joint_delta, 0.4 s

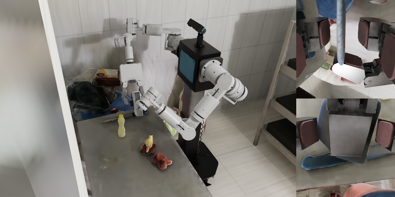R joints 3 68 11 -81 103 73 -24, 483 -6 141, 9 52 -85, 99 -15 1, 71. L joints -130 -88 115 -96 -75 94 -48, 480 -21 143, -14 -84 -53, -8 -52 85, 53. Camera 909 1477 1232, -28 -78 -56, -94 34 0

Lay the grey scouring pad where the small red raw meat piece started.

R500500500500500500500498 L500499499500501501500470
